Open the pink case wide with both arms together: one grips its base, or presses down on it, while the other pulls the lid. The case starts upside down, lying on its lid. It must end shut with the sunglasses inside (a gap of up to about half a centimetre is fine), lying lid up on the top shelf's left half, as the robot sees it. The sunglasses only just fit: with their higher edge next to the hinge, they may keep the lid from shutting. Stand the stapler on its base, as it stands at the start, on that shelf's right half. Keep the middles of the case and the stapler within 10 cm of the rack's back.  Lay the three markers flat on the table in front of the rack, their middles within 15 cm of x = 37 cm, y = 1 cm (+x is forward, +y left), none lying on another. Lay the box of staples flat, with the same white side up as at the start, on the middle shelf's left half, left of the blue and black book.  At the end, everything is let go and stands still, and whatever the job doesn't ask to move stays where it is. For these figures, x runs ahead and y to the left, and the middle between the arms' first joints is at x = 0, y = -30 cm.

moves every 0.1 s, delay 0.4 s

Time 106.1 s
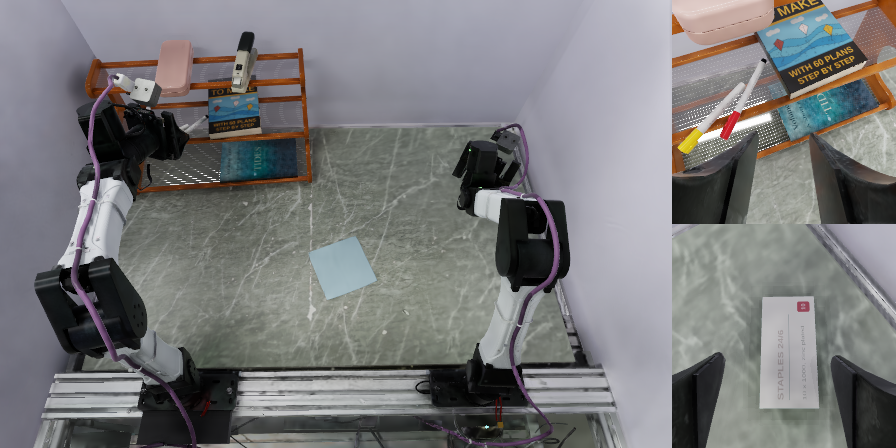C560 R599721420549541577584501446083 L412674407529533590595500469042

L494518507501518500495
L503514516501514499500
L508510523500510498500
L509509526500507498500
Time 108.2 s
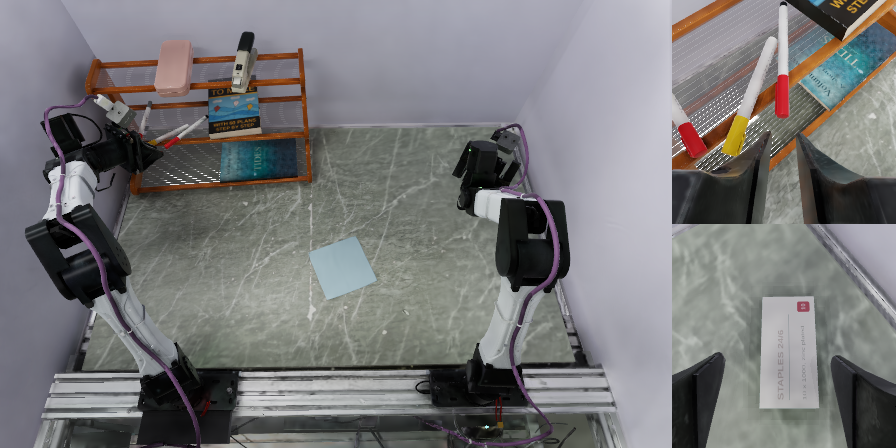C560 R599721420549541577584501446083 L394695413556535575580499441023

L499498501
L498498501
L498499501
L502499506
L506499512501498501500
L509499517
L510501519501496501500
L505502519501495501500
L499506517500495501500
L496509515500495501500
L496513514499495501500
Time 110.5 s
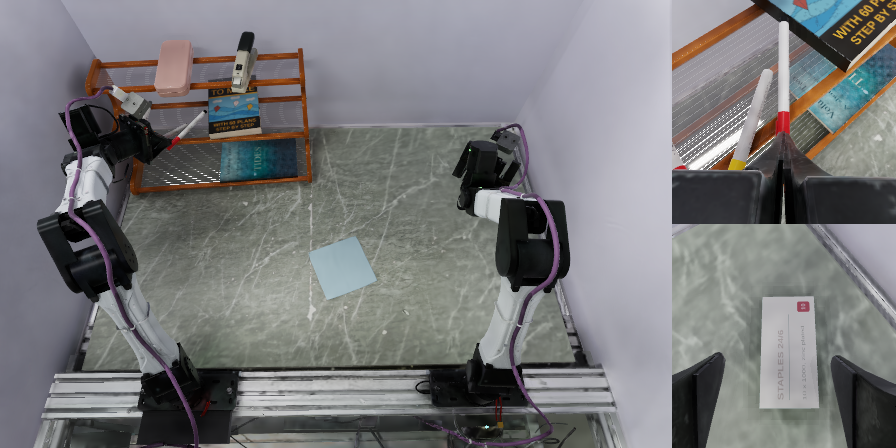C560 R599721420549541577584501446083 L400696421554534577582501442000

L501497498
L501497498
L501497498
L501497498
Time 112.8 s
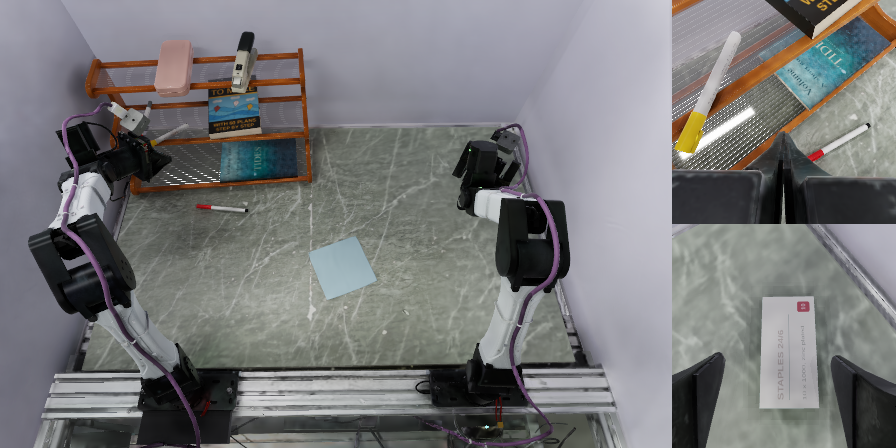C560 R599721420549541577584501446083 L402695405553537576583499444000

L526535484489522517507
L523540483487521517510
L521542481486520517506
L520540482486520518511
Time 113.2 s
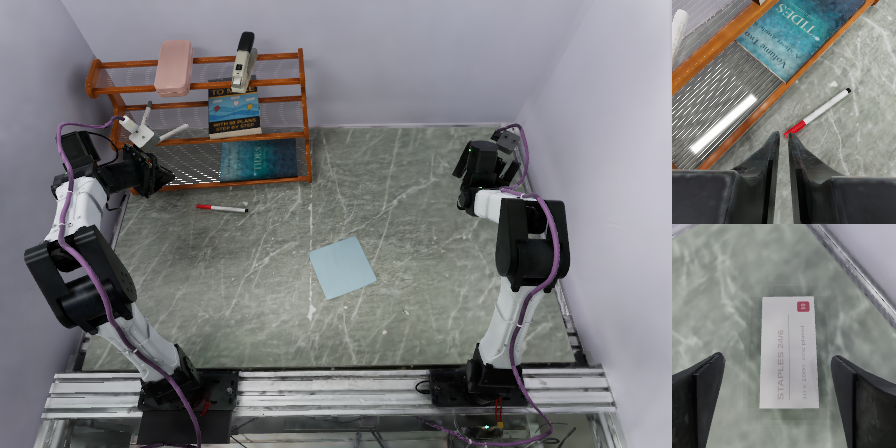C560 R599721420549541577584501446083 L407698396558546567573506432011

L520538482487521518508
L519539485487520518511
L517542487487520518506
L511546497489516515500
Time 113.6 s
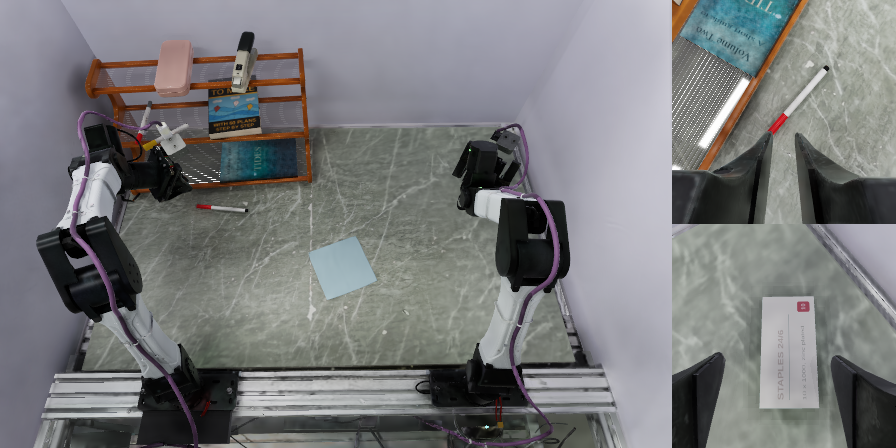C560 R599721420549541577584501446083 L415705393562561550556510418023

L506548505491512512500
L500545512493507508500
L497541516495504505500
L495528512497502503500
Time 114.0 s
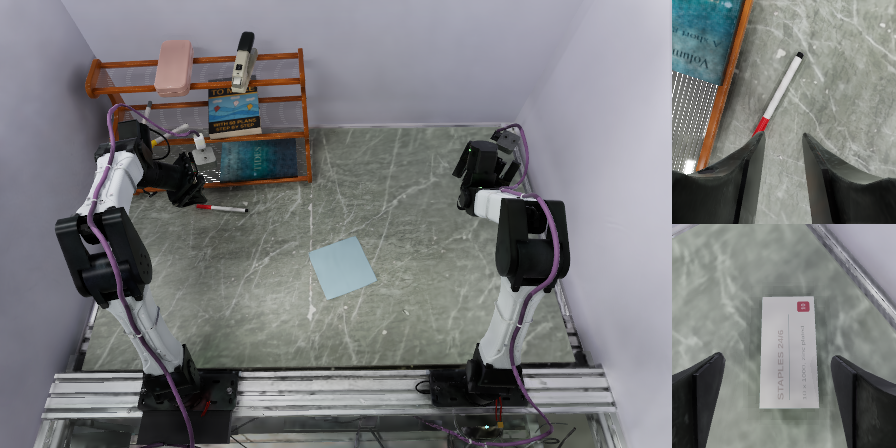C560 R599721420549541577584501446083 L423714391558575530534510407034

L497518507498502502500
L498511502
L499508501
L499510500
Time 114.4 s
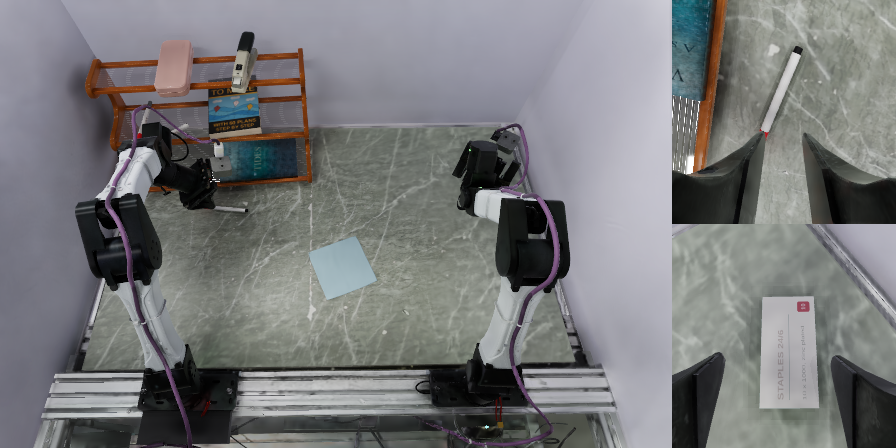C560 R599721420549541577584501446083 L423724394556580523529507405034

L500510499
L500510499
L500507498
L500503499
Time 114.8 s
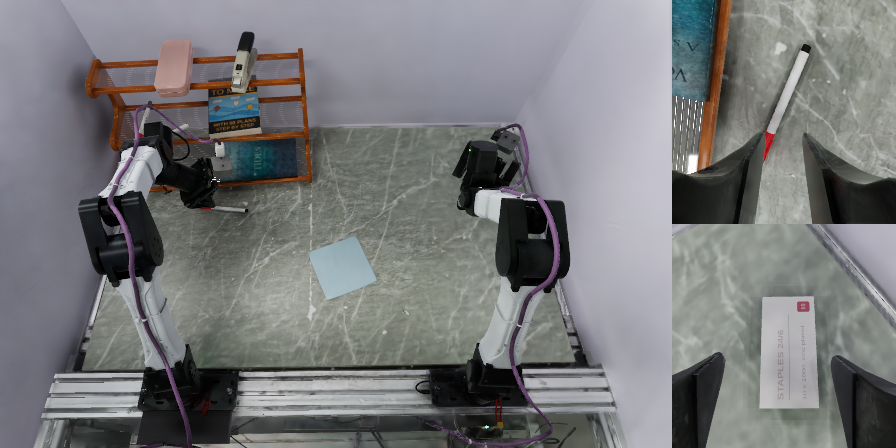C560 R599721420549541577584501446083 L423725396555580523529507405034

hold
hold
hold
hold
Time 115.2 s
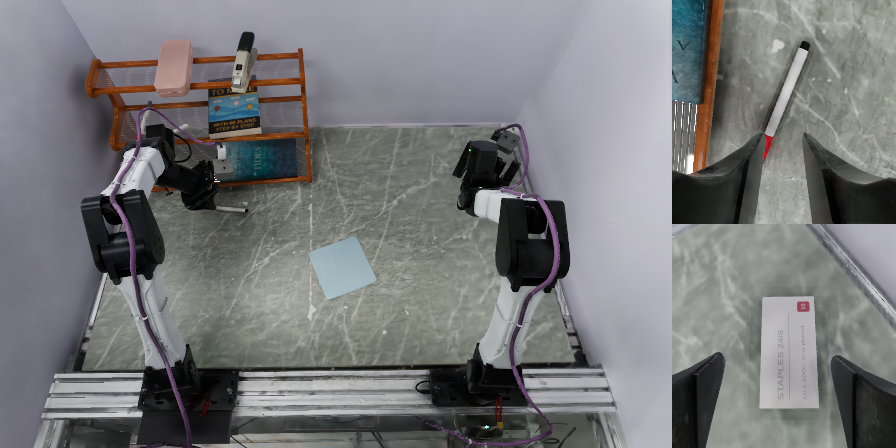C560 R599721420549541577584501446083 L423727396555581521528506404034

hold
L501508504
L502515508500501500500
L502515508
L502516508
L500513508
L499510509503501500500
L499511508503501500500
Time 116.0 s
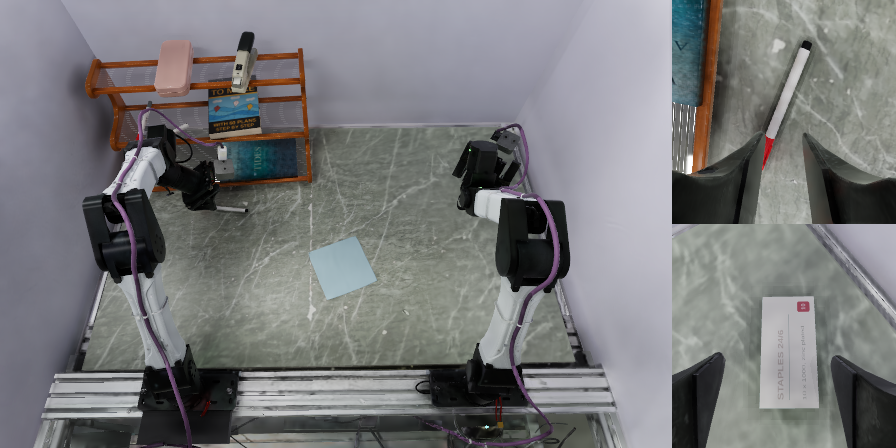C560 R599721420549541577584501446083 L423729396555581520527505404034

L499511506
L499509505503500500500
L500509504
L500510502
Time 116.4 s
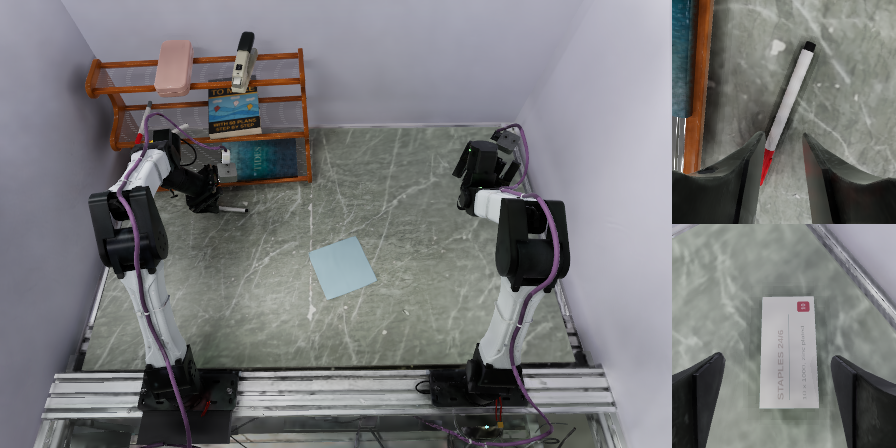C560 R599721420549541577584501446083 L423734397555581518526504404034

L500510499
L501510497
L501509496499500500467
L501508495499500500467
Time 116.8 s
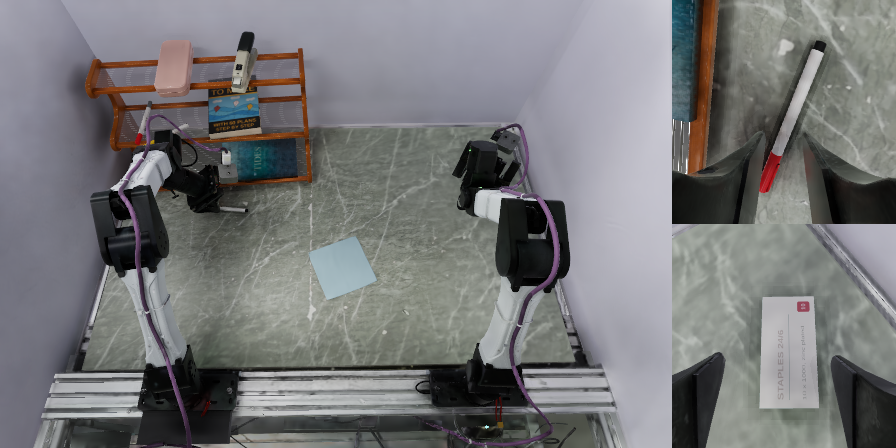C560 R599721420549541577584501446083 L423735399555581520526506404034

L501508495499500499478
L501508495
L501507495
L501506495
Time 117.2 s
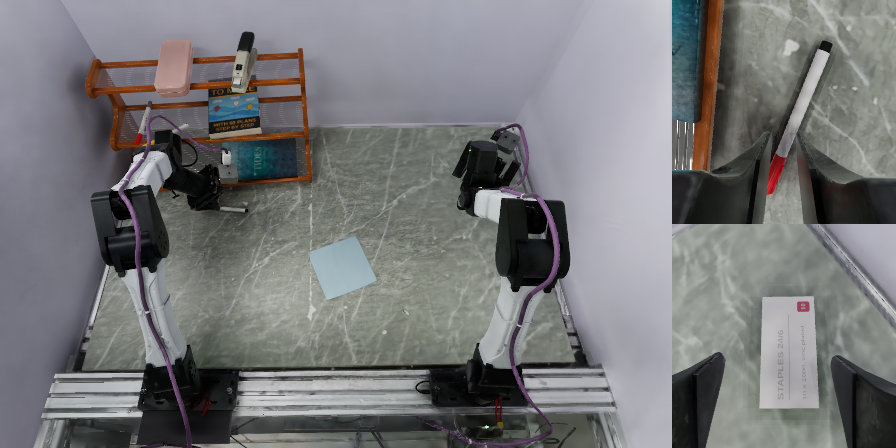C560 R599721420549541577584501446083 L423736400555581521526508404012

L501504495
L501502495
L501502495
L501502495
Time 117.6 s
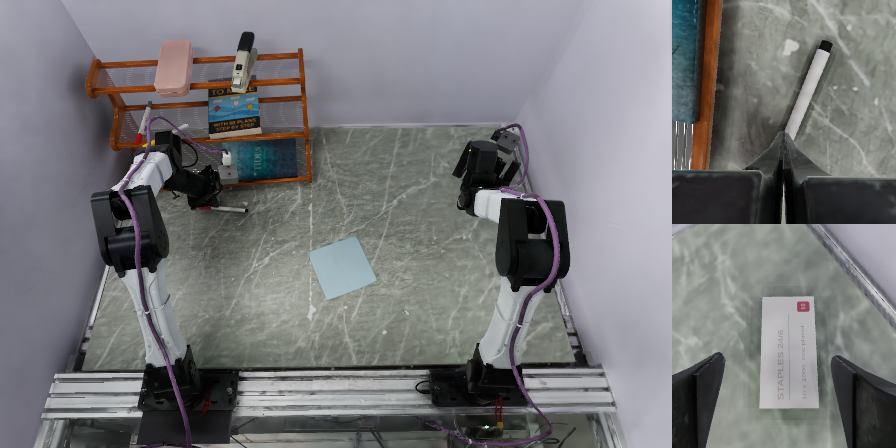C560 R599721420549541577584501446083 L423736400555581522526508404000

L501502495
L501502495
L501502496
L501502495
L501502496
L501502496
L501502496
L501502496
L501502497
L502502497
L501502497
L501502497
L501502497
L501502497
L501502497
L501502497
L501502497
L501502497498500500530
L501502497498500500530
L501502497498500500526
L500502495497499500500
